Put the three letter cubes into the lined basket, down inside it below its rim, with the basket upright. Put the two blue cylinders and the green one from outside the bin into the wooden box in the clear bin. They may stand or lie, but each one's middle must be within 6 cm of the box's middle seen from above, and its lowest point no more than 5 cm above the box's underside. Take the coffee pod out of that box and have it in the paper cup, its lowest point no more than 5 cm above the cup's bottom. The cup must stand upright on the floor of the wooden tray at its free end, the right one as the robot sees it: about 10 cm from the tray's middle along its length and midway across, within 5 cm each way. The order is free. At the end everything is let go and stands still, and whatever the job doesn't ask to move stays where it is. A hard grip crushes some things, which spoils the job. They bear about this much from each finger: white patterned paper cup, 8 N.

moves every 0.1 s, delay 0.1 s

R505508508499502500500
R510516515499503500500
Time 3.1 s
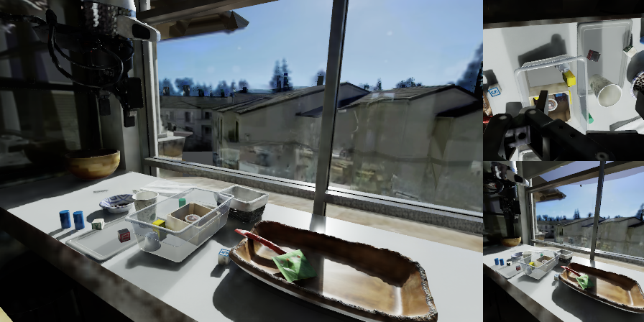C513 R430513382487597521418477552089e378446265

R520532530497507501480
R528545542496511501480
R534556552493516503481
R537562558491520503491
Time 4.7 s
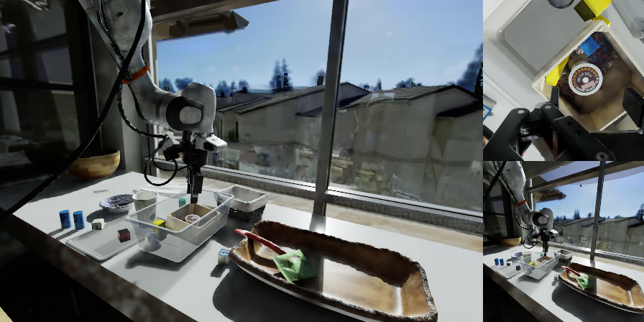C513 R461579430488599505465491593069e421440346

R503515511
R503504509
R503498508
R503496506
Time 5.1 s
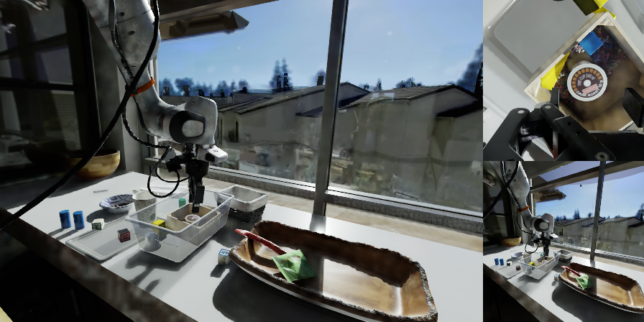C513 R461584432488599504465492593069e423443350

R502498504
hold
hold
hold
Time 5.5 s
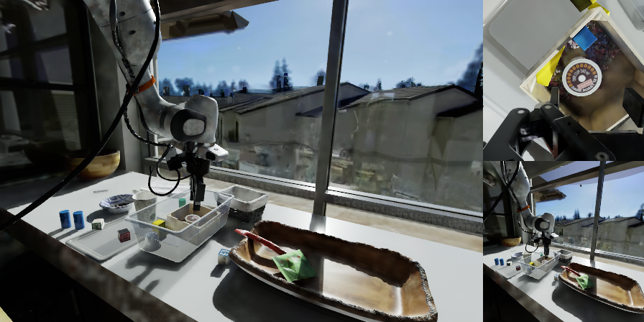C513 R462583433488599506467491594069e424443350

hold
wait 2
R498514499499500499500
R496526498
R495533498
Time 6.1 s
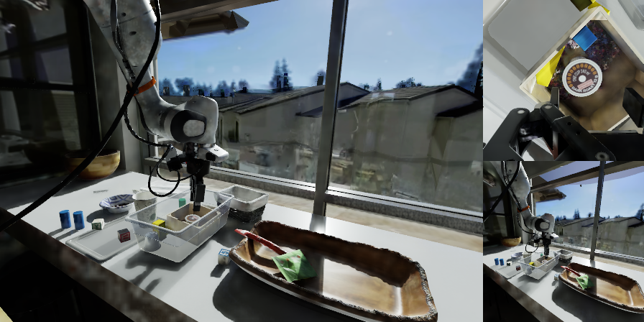C513 R462585433488599506467491594069e425444351

R495535497
R496525498
R497513498
R499503500
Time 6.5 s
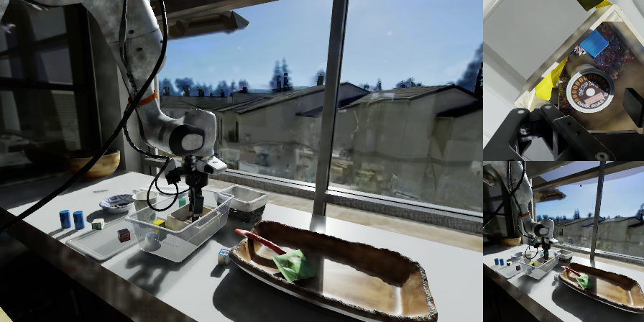C513 R460594432488599505467492594069e426447355

R499497500
R499496501
R499496500
R499497500
R499497500
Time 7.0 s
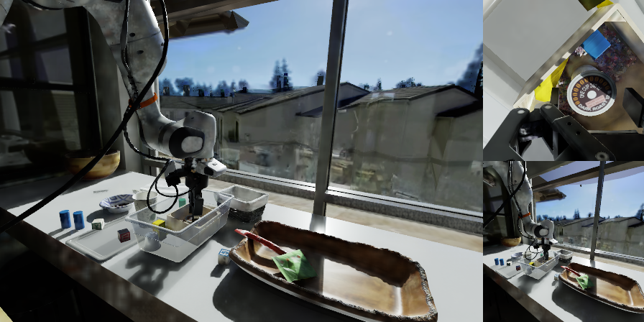C513 R460594433489599505467491594069e427448356

R500497499
R500497498
R501498498
R501499497
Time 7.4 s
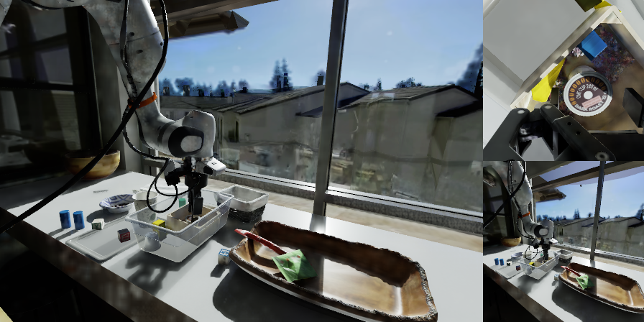C513 R460594433489599505467491594069e426448356

R501500497
R500500497
R499500497
R498500497
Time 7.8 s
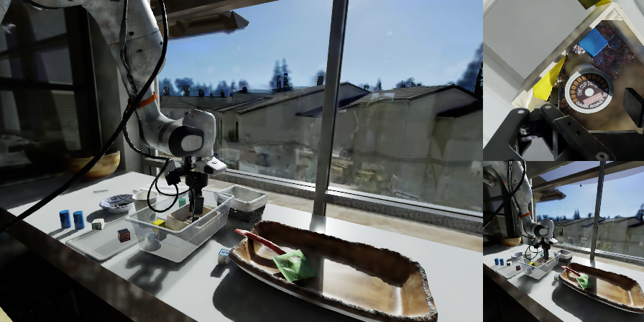C513 R461594433489599505467491594069e426448356

R498500498
R498500498
hold
hold
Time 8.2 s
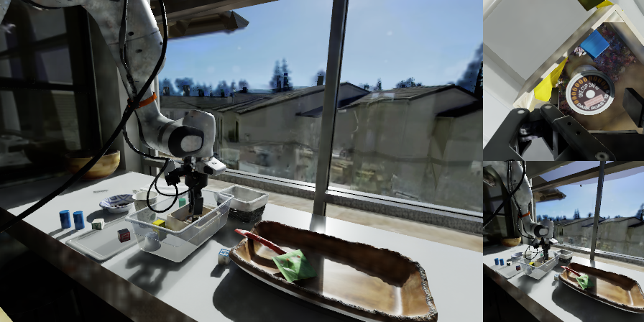C513 R460594433489599505467492594069e426448356

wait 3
R499503500
R498506500499500501500
R498508500
R499509501
R500510502
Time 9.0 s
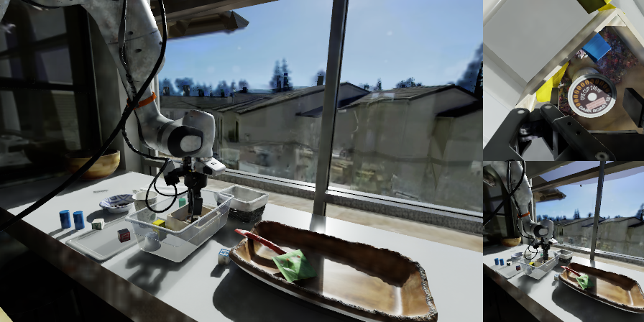C513 R460594432489599504467492594069e426448355

R500511503
R500511504
R500511504
R500510504
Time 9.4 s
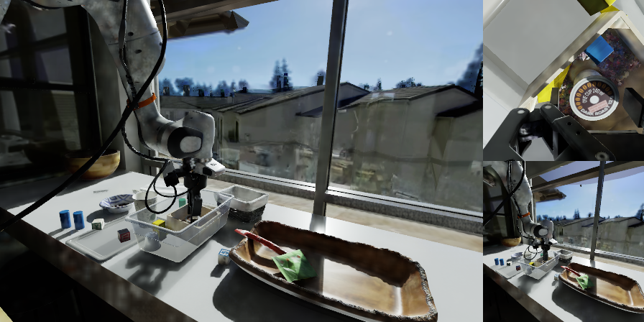C513 R459595431488599504467493594069e426448356

R501509504
R501508504500500500460
R502507505500500500460
R502497503500500500460
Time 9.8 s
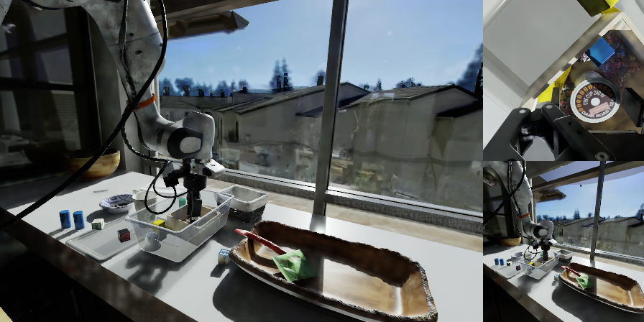C513 R459595431488599504467493594062e426448356

R502488500500500500460
R503469500500500500460
R503451500500500500460
R492433504500500499460
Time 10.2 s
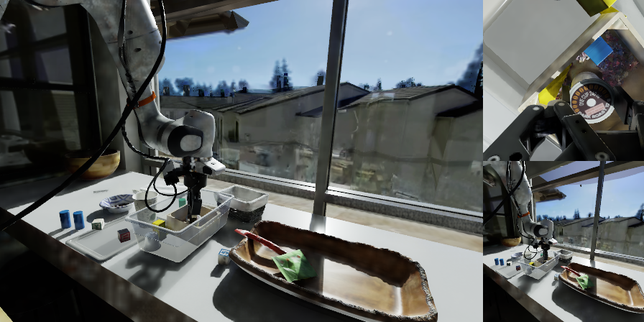C513 R460591431488599504467493594049e424445353

R482422507
R460430514499500496490
R444442519498500494490
R430464524497500493490
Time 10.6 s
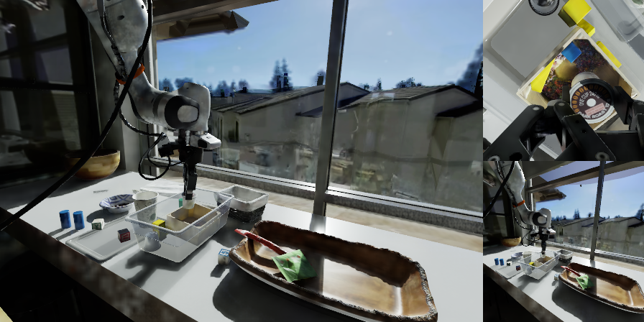C513 R452570436490599504467493594049e417439346

R423482527497499493490
R426494528497499494490
R432500528497500495490
R446502526498500496490
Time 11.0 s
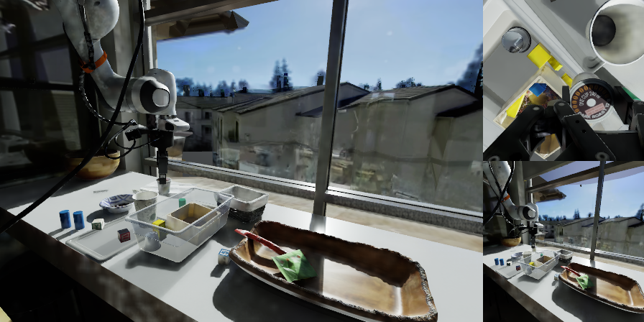C513 R430565443496600501466497594049e410436343

R456504526498500496490
R471509522
R482514519
R492513514
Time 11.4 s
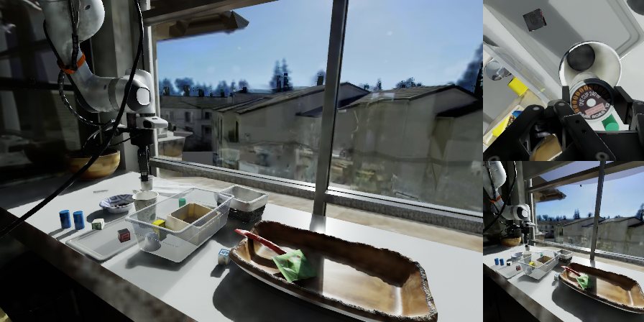C513 R415565447499600500467500594049e407437346

R499510512
R501506511
R501503511
R501502510
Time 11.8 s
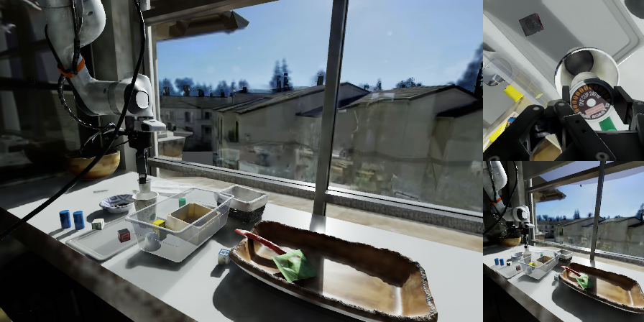C513 R414567448500600499467501594049e406438348

R501502510
R500503508
R500503506
R500503503
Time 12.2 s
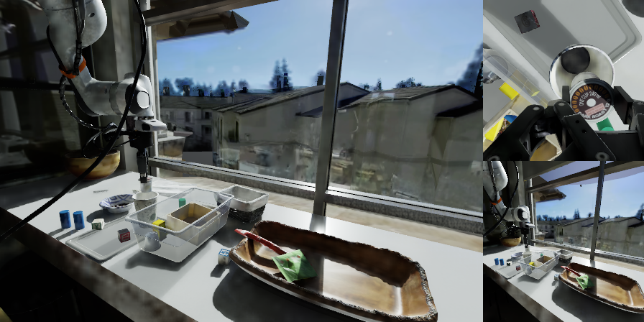C513 R414567450500600499466501594049e407439349

hold
hold
R501498498
R500498498
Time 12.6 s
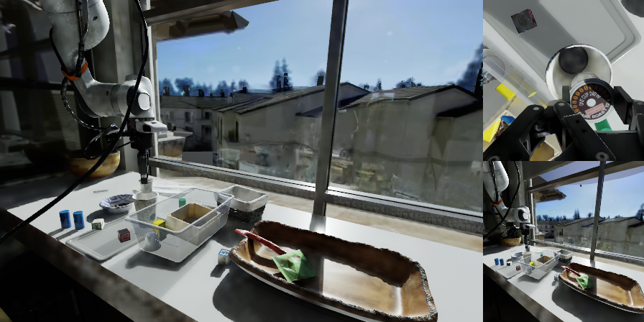C513 R414568451500600499466501594049e407440351

R500498498
R500498498
R500498498
R500498498
R500498498
R500498498
R501510497
R502521495
R502530495
R502537498
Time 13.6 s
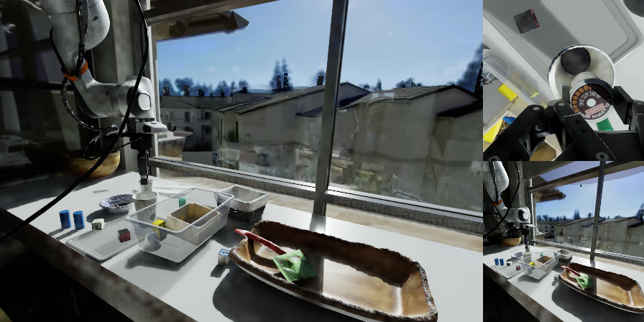C513 R414570450500600498466502594049e407440351

R502533500
R501527500
R502518501
R502511502
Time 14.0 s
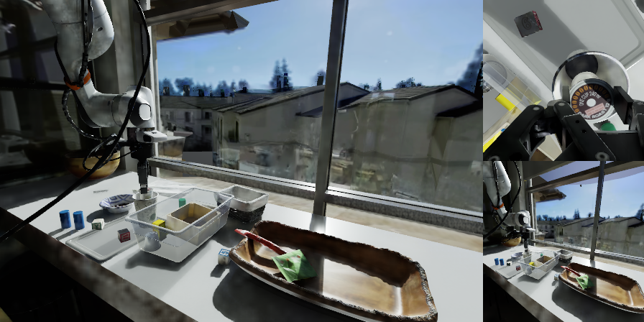C513 R414577448500600497466503594049e408442354

R502507502
R502506502
R502506502
R502506501
